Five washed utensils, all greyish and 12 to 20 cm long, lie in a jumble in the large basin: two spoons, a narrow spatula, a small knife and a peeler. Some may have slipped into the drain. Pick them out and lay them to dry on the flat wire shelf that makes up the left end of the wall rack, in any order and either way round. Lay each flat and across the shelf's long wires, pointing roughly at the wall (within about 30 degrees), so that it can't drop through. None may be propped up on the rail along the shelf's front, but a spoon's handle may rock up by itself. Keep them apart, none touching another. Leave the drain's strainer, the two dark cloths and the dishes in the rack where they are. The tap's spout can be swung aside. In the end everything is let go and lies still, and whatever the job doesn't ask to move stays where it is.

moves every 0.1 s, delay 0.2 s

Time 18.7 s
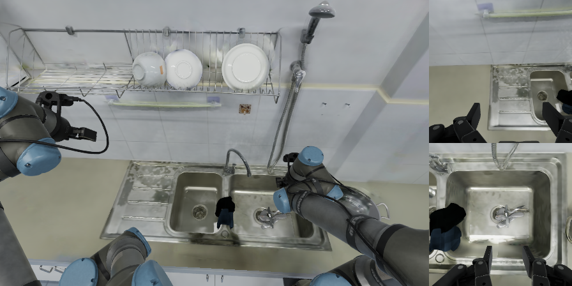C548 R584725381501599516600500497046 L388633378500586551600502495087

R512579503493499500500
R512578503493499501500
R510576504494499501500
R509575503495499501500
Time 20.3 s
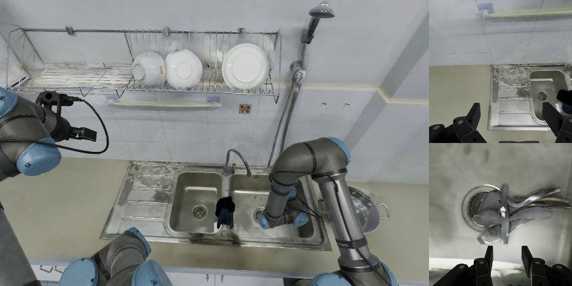C548 R590813383500600500600500501045 L388633378500586551600502495087

R500504499
R500507498
R499517496500501500500
R498523495
R498527494500502500500
R498526495
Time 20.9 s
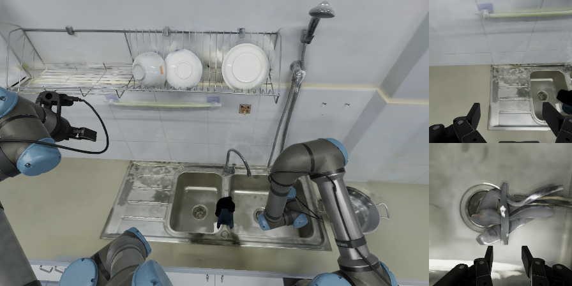C548 R590817382500600500600500500045 L388633378500586551600502495087

R499520497
R499514499
R500505500
R500502500
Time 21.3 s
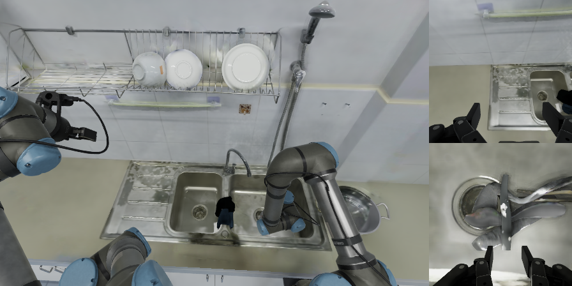C548 R590825381500600500600500499045 L388633378500586551600502495087

hold
hold
R499504498500500500487
R499508496500500500487
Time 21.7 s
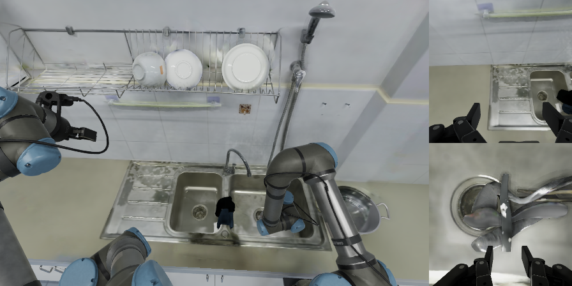C548 R590826381500600500600500499045 L388633378500586551600502495087

R499513496500501500483
R500514497500501500495
R500511499500500500495
R500508499
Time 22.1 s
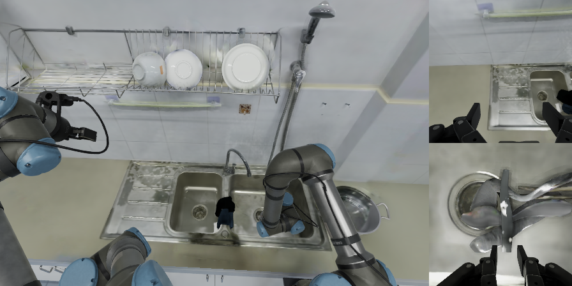C548 R590828380500600500600500499032 L388633378500586551600502495087

R500505500
R500505499
R500504500
R500503500
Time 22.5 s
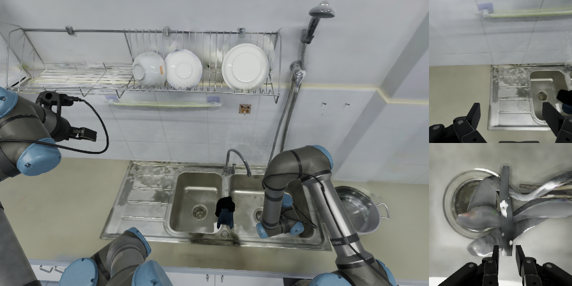C548 R590832380500600500600500498028 L388633378500586551600502495087

R499502500
hold
hold
hold
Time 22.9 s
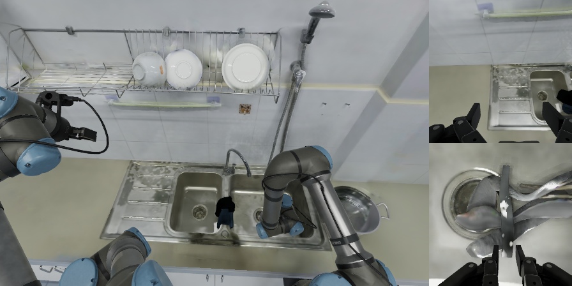C548 R590833380500600500600500498028 L388633378500586551600502495087

hold
R500502500
R500502500
R501503500
hold
R500502500
R500502500
hold
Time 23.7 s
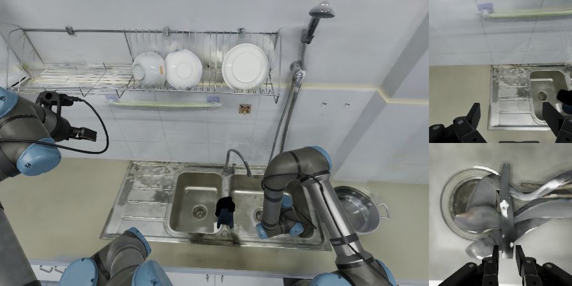C548 R590833380500600500600500499028 L388633378500586551600502495087

R500502500
R500500500
hold
R500499499
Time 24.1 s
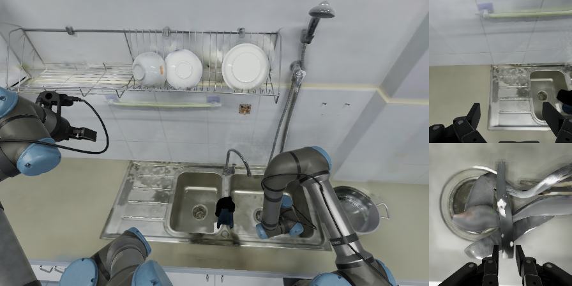C548 R590834380500600500600500499028 L388633378500586551600502495087

R500498500
R501497500
R500497500
R500498501500500500473
R500499501500500500473
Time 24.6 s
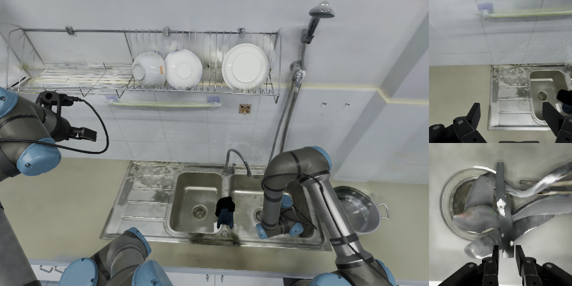C548 R590834380500600500600500498028 L388633378500586551600502495087

R500499502500500500474
R500498501500500500489
hold
hold
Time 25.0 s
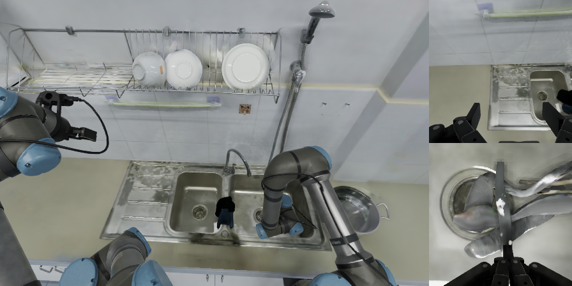C548 R590833380500600500600500499000 L388633378500586551600502495087

R500497500
R500494500
R500488500
R500484500
R500480500
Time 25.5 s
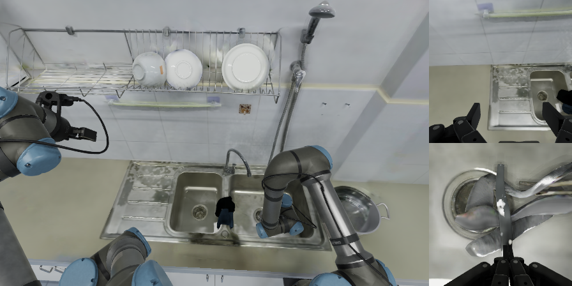C548 R590832380500600500600500499000 L388633378500586551600502495087

R500479500
R500487500
R500494500
R501500499
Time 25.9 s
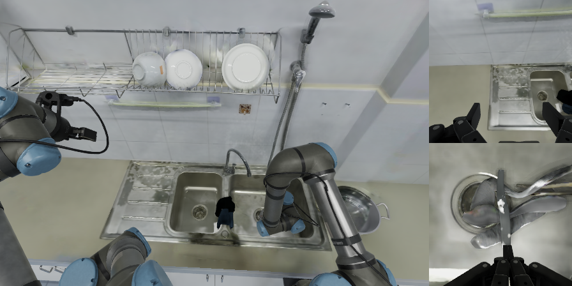C548 R590825380500600500600500499000 L388633378500586551600502495087

hold
hold
hold
hold
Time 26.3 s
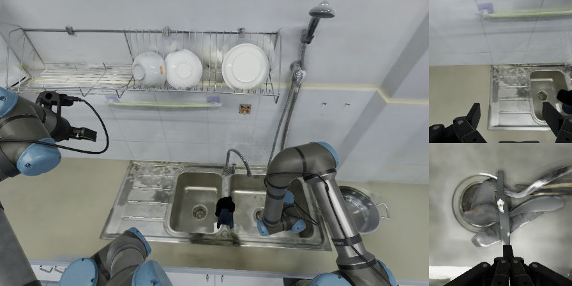C548 R590824380500600500600500499000 L388633378500586551600502495087

R500500501500495500500
R500500503500491500500
R500501506500479500514
R500500509501470500508
R499500512501458500514
R499500514500454500500
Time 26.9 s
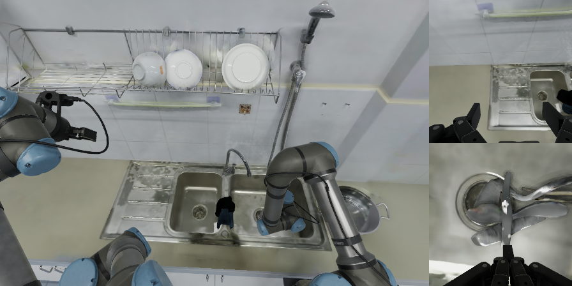C548 R590825381500600500599500515007 L388633378500586551600502495087

R499500515500450500514
R500500515500450500508
R500500515500450500516
R500500515500450500509
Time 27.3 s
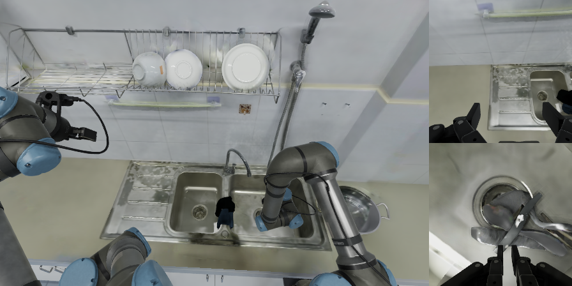C548 R589825385500600500579500561015 L388633378500586551600502495087

R500500515500450500516
R500500514500450500507
R500500516500450500512
R500500516500450500505
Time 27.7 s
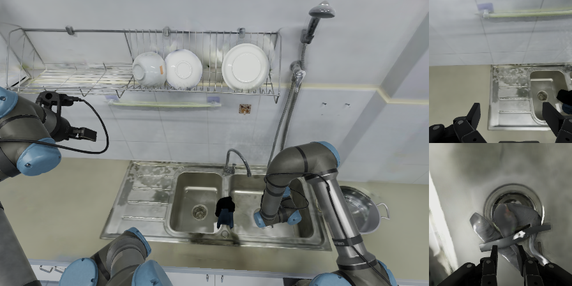C548 R589825391500600500518500598035 L388633378500586551600502495087

R500501519501450500507
R499501519501450500500
R499502520500450500500
R500502519499450499500
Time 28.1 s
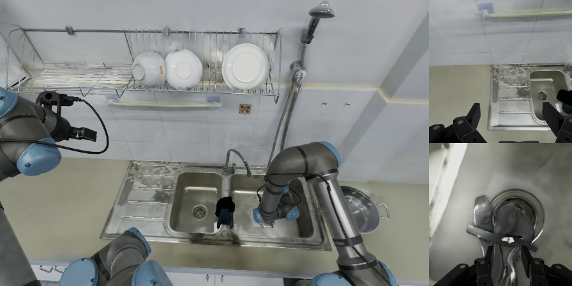C548 R589825397500600500456500590044 L388633378500586551600502495087

R500503520500451499500
R500503519500451500500
R500504516500458500500
R500504513499464500500
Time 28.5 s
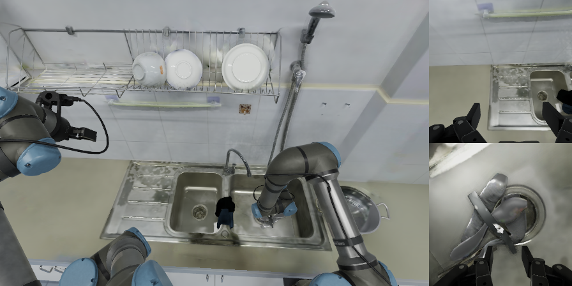C548 R588825405500600500411500546045 L388633378500586551600502495087

R500504508500477500500
R500504505500486500500
R500503501500495500500
hold
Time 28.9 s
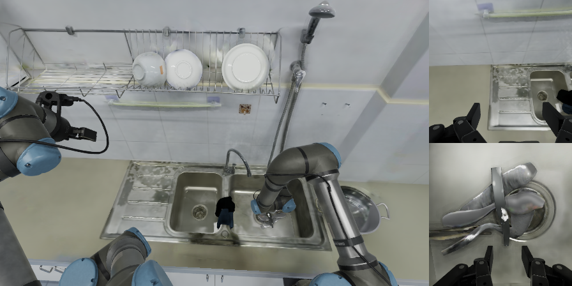C548 R588826409500600500400500507045 L388633378500586551600502495087

hold
hold
R500507499499500500485
R500512499499500500485
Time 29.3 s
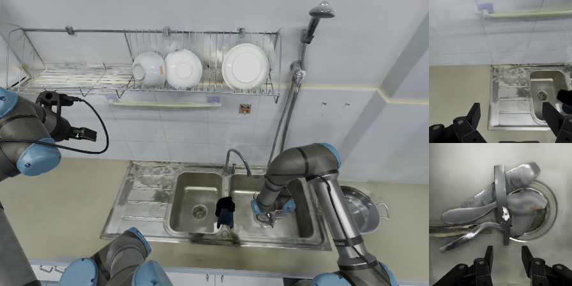C548 R588827410500600500400500504045 L388633378500586551600502495087

R500518499500500500479
R501519499500500500492
R501516499500500500493
R500511499
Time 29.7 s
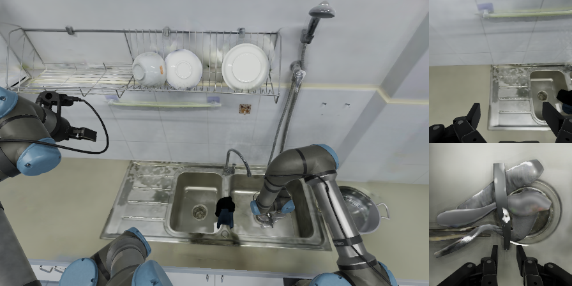C548 R588830409500600500400500504030 L388633378500586551600502495087

R500507499
R500506500
R500504500
R500504499
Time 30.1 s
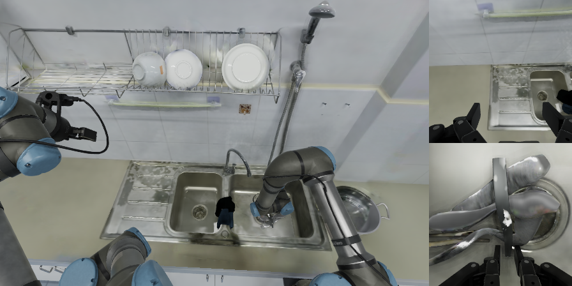C548 R588835409500600500400500504023 L388633378500586551600502495087

R500503499
R500502498
hold
hold
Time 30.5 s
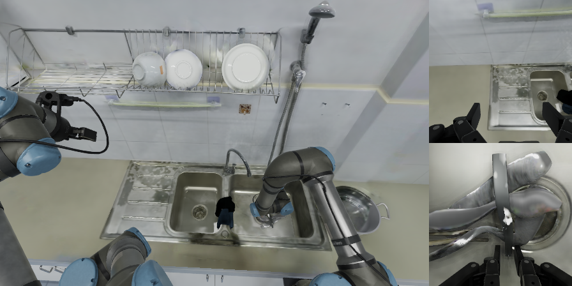C548 R588836410500600500400500504023 L388633378500586551600502495087

hold
hold
R500501499500500500477
R500501499500500500477
R500501499500500500478
